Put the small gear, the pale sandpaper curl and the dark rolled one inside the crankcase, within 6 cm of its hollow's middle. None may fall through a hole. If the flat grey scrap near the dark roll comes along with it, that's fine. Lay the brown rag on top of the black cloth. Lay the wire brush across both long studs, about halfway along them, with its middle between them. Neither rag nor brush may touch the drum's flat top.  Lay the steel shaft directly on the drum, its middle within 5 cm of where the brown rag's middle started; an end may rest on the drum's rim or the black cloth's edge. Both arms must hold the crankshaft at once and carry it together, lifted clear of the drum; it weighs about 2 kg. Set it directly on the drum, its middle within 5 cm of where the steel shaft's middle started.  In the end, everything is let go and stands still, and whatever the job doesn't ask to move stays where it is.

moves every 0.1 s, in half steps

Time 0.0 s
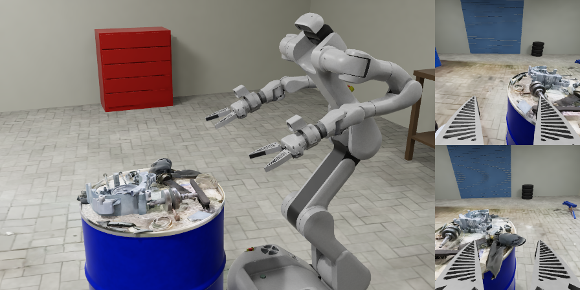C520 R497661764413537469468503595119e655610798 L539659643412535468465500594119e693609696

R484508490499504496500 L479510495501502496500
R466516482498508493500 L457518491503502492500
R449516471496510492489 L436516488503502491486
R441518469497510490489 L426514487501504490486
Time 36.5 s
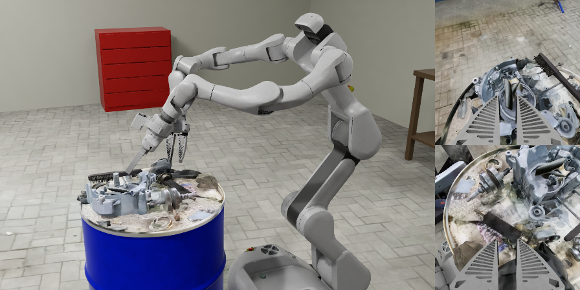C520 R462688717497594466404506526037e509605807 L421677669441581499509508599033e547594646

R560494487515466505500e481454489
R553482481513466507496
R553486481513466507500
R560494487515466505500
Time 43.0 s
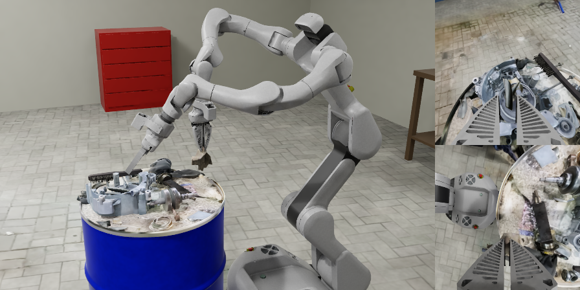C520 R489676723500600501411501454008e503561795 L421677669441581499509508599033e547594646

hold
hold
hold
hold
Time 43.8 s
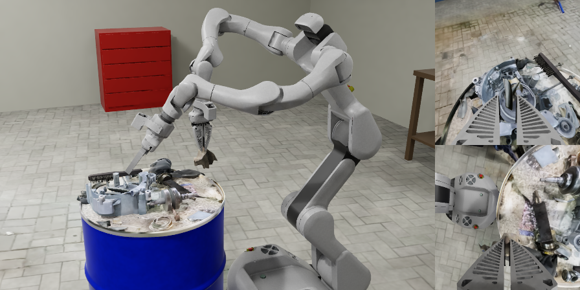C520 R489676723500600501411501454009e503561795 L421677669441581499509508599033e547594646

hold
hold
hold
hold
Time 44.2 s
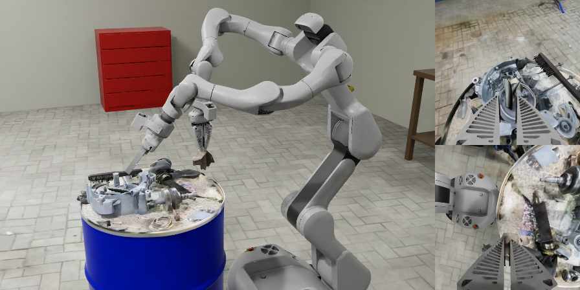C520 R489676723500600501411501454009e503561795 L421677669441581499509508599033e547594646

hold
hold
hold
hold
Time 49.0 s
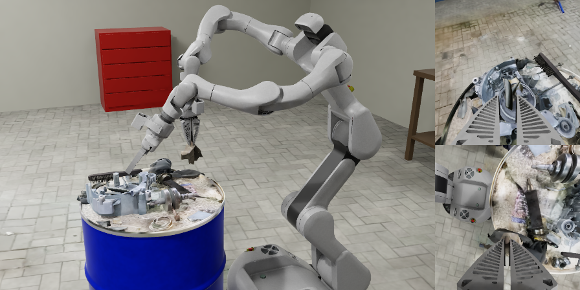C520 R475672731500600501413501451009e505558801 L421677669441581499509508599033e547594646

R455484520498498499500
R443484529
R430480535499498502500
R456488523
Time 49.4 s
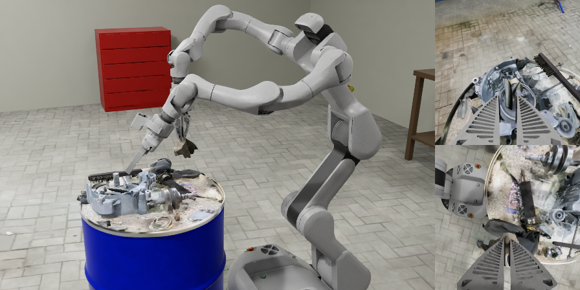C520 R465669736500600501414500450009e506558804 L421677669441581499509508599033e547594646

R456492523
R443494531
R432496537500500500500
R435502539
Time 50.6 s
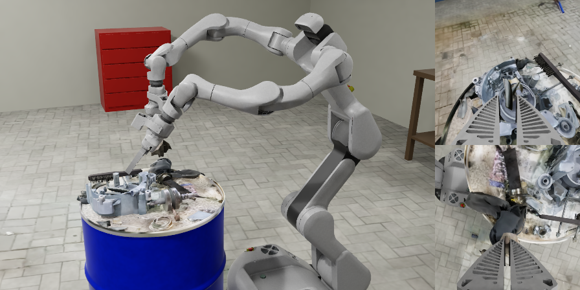C520 R440676749500600501414500449009e504566801 L421677669441581499509508599033e547594646

R541536451
R547544457
R543544462
R532532475
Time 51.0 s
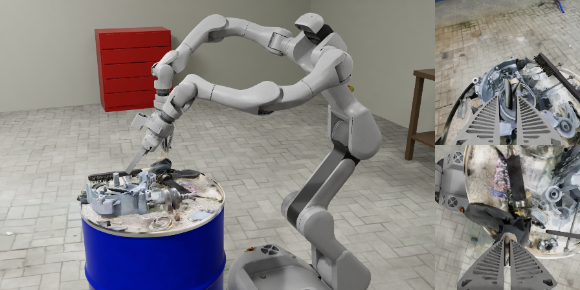C520 R448684742500600501414500449009e503567799 L421677669441581499509508599033e547594646

R526528481
R521530484
R521530484
R517524487
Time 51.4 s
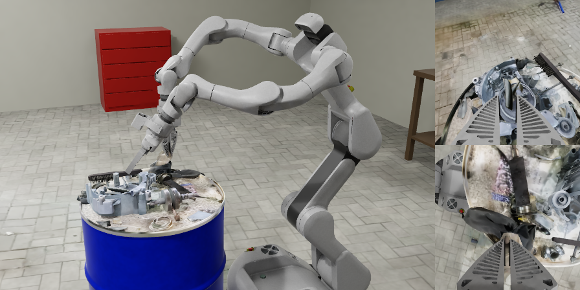C520 R451688740499600501414500449009e502569798 L421677669441581499509508599033e547594646

R515520488
R512518491
R509516493
R509514493
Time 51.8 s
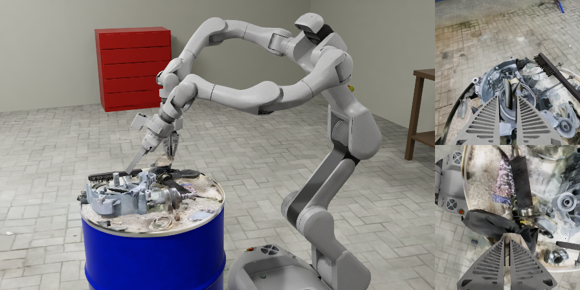C520 R453692739500600501414500449009e502570797 L421677669441581499509508599033e547594646

R509512493
R508512494
R508512494
R506510494
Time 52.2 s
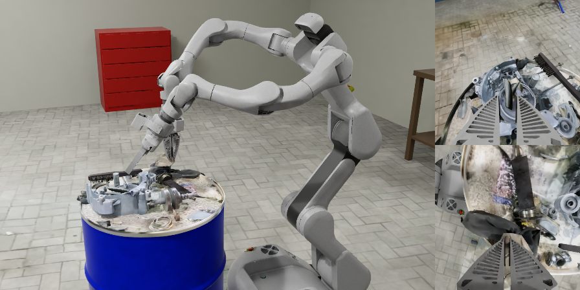C520 R454693738500600501414500449008e502571797 L421677669441581499509508599033e547594646

R505506493
R504504495
R501502496
hold
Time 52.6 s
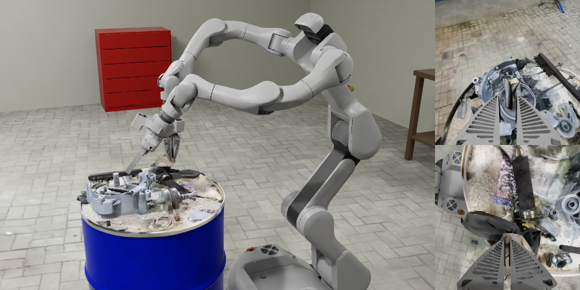C520 R454694738500600501414500449008e502571797 L421677669441581499509508599033e547594646

hold
hold
hold
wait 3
R500500500500500500520
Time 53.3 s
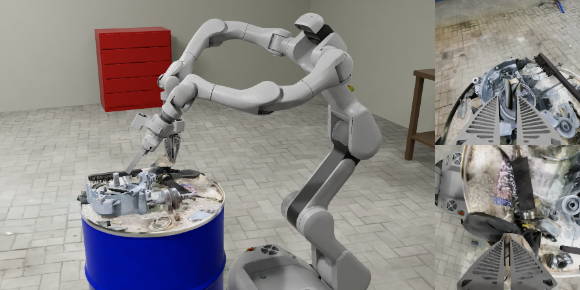C520 R455694738500600501414500449012e502571797 L421677669441581499509508599033e547594646

R500500500500500500520
R500500500500500500512
hold
hold
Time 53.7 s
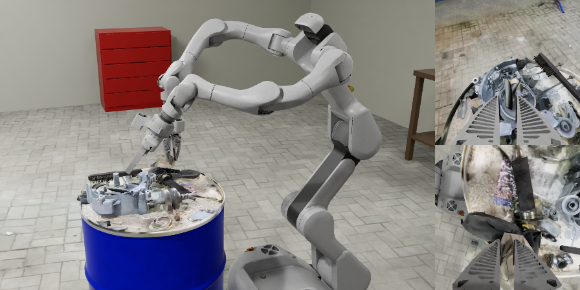C520 R455694737500600501414500449026e502571797 L421677669441581499509508599033e547594646

hold
hold
R500478500
R500456500
R500444475497492497514
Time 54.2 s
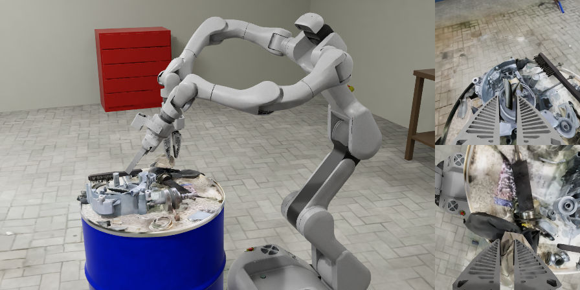C520 R455689737501600501414501449029e502569797 L421677669441581499509508599033e547594646

R501446449491486495514
R503476431489482494524
R504504429491480495517
R508522435492480493510
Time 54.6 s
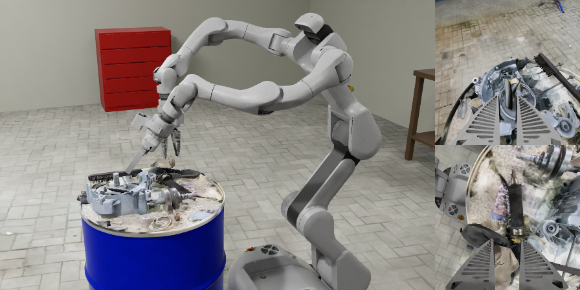C520 R455685723505600494420500439054e501571792 L421677669441581499509508599033e547594646

R509530444496486494509
R507534456497490497508
R509532463499492497504
R506528472499494497500
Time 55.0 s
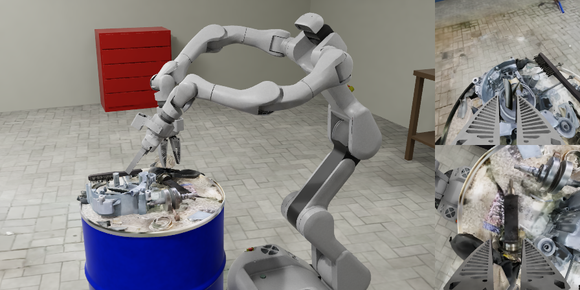C520 R456691714507599491424500435060e501577785 L421677669441581499509508599033e547594646

R506522477
R506514489
R505512491
R503512492
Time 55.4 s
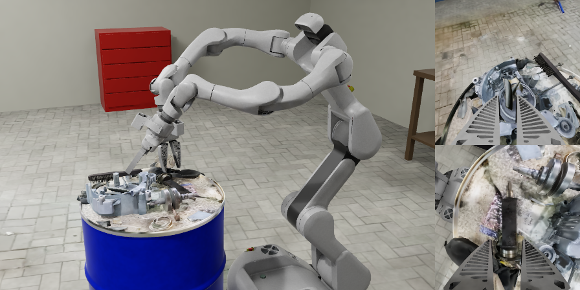C520 R456694711508599491424500435060e501580782 L421677669441581499509508599033e547594646

R503512492
R503510492
R501510492
R501510492
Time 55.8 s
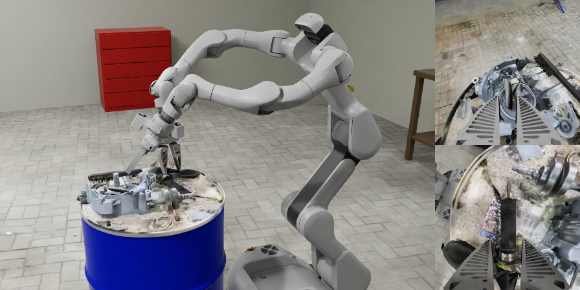C520 R457696710508599491424500435060e501582780 L421677669441581499509508599033e547594646

R501508492
R500506494
R501504496
hold
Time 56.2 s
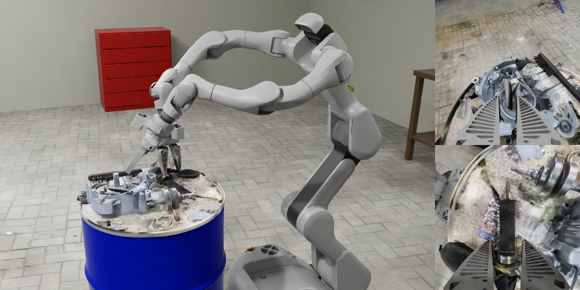C520 R457697709508599491424500435060e501583779 L421677669441581499509508599033e547594646

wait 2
R501522498
R503544497
R505562498500502500500
R505568498
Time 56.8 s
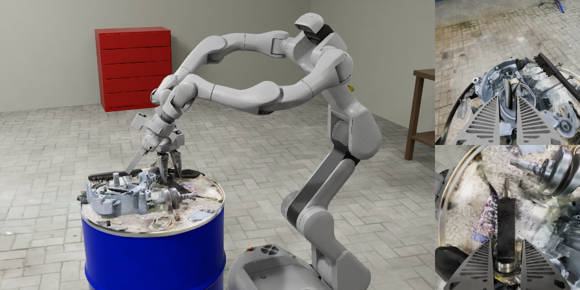C520 R457705708508599491424500435060e502588777 L421677669441581499509508599033e547594646

R504556499
R506542500
R502520501500500500488
R502508501500500500488
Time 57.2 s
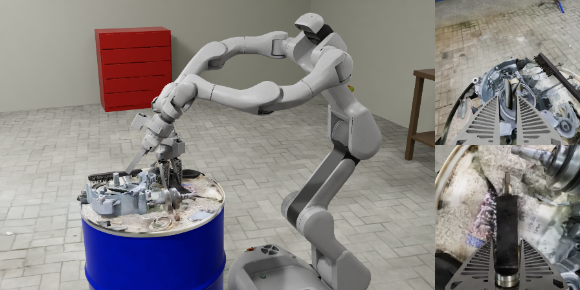C520 R457712708508599491424500435055e503593775 L421677669441581499509508599033e547594646

R499500502500500500494
hold
hold
hold
R499500502500500500496
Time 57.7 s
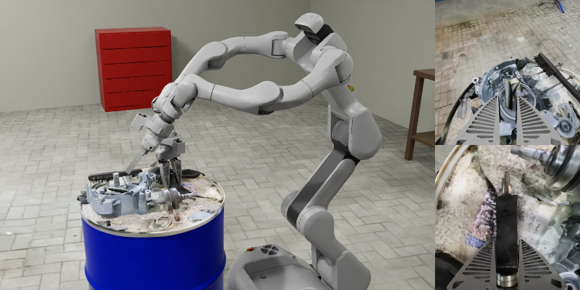C520 R457712708508599491424500435047e503593775 L421677669441581499509508599033e547594646

hold
R500500500500500500490
R500498500500500500493
R500498500500500500478
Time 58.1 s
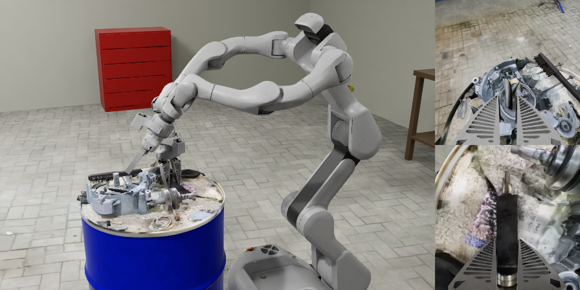C520 R457712708508599491424500435043e503593775 L421677669441581499509508599033e547594646

R500498500500500500478
R505488498500500500460
R511480498500500500460
R518460496500500500460
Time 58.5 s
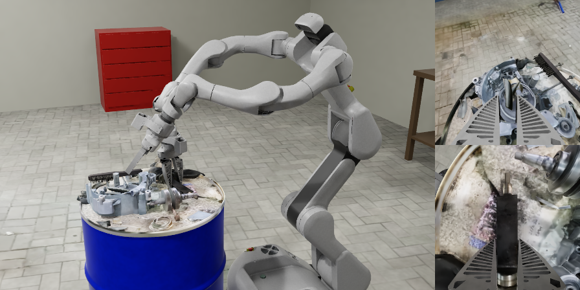C520 R460710707509599491424501434042e502590776 L421677669441581499509508599033e547594646

R525446494
R522448493
R514456496
R504476499
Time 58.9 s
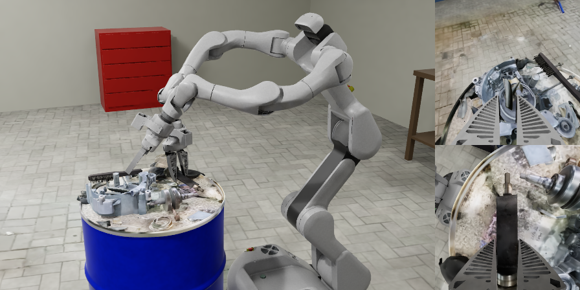C520 R465702706509599491425501434042e501583779 L421677669441581499509508599033e547594646

R497488501
R495496502
R495498502
R496498501
R496498501
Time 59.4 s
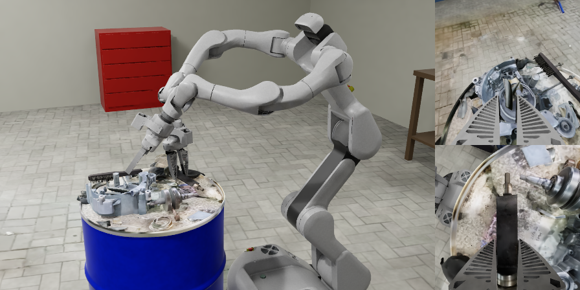C520 R465701706509599491425501434042e501582780 L421677669441581499509508599033e547594646

R496498501
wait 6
R509498505500494500490
R516494508498488499490
R529492514497476497490
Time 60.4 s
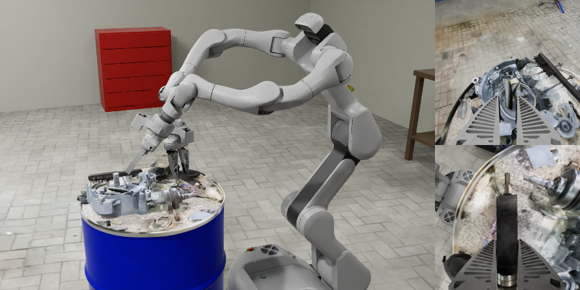C520 R467700708509599491428500431042e501581782 L421677669441581499509508599033e547594646

R536490519498468495490
R541494521498468495490
R540496518498470495490
R538498520498470495490
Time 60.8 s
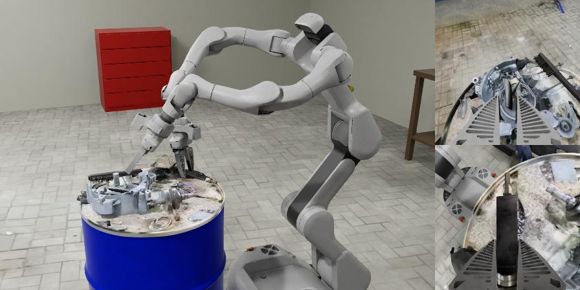C520 R473699711513599492441501419042e501579785 L421677669441581499509508599033e547594646

R539500520498470495490
R541502521498470495490
R539502520498470495490
R536512519497472497490
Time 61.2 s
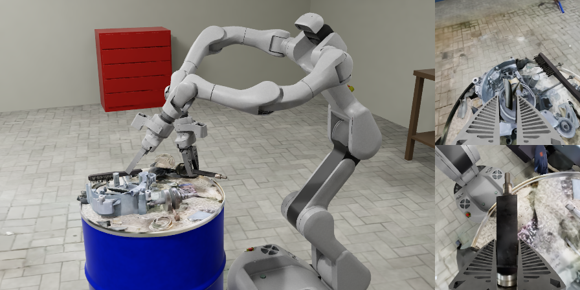C520 R480700715518598493461501408042e501579789 L421677669441581499509508599033e547594646

R534524518497474497490
R525538509497486497490e501534503
R516550503499494496490e501544496
R508542501
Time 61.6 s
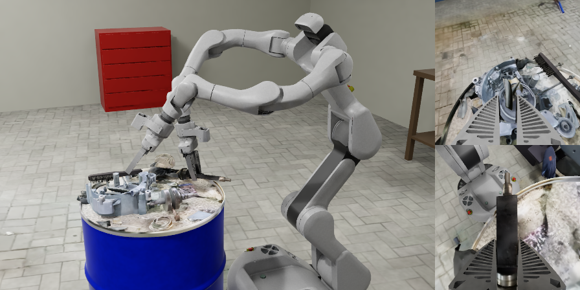C520 R482707717519598494468500405042e501583789 L421677669441581499509508599033e547594646

R509532499
R508516496498498499518
R507506498500498500518
R507502498500498500517
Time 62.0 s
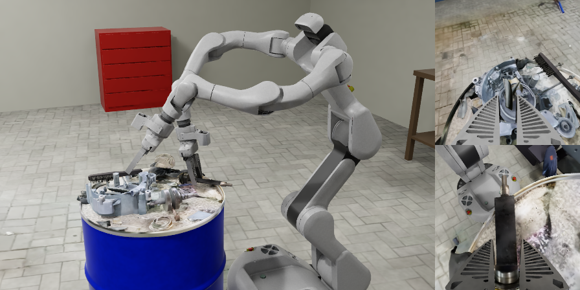C520 R483709716519598493468500405055e501585789 L421677669441581499509508599033e547594646

R504502499500498500505
R504500499
hold
hold
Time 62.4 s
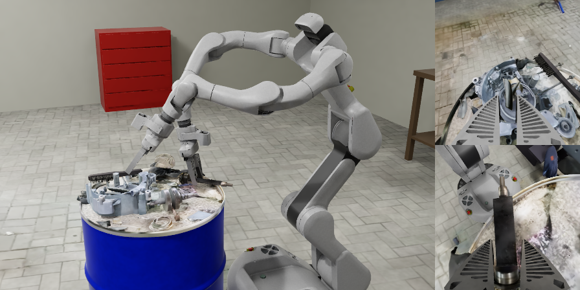C520 R483710716520598494469500405058e501585789 L421677669441581499509508599033e547594646

R500488500
R500474500
R500454500
R500440500
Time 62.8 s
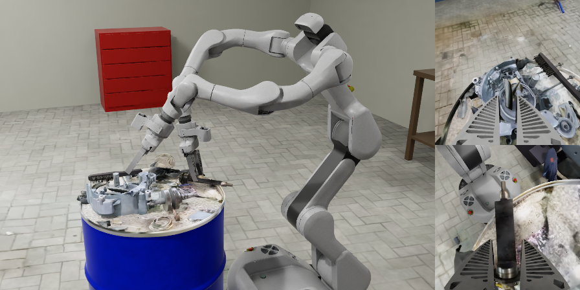C520 R484704717520598494469500405058e501582790 L421677669441581499509508599033e547594646

R498446499
R498460499
R500480500
R500492500
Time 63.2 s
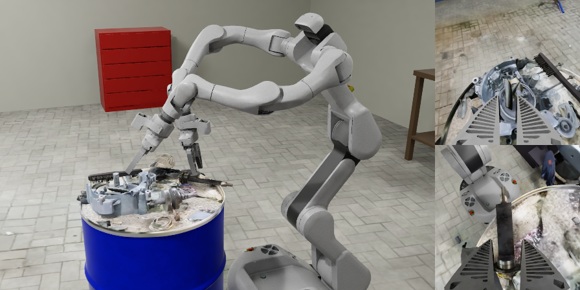C520 R483697716519598494469500405058e501577791 L421677669441581499509508599033e547594646

hold
hold
hold
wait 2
R500496487499494504500 L510502495503496499500
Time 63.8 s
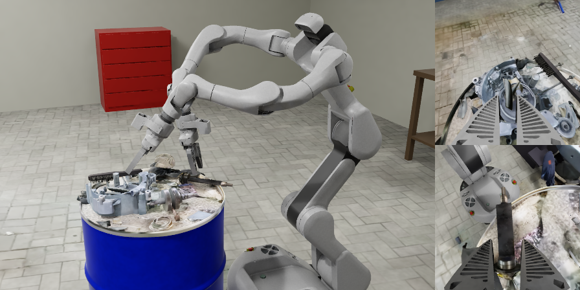C520 R483697716519598494470500405058e501577791 L421676669441581499508507599033e547594645

R499492474497490509500 L520504492506494496500
R497486454492480516500 L539512486512488491500
R494482445490474522500 L547514481514482490500
R496480439489472524494 L556520479515480488500
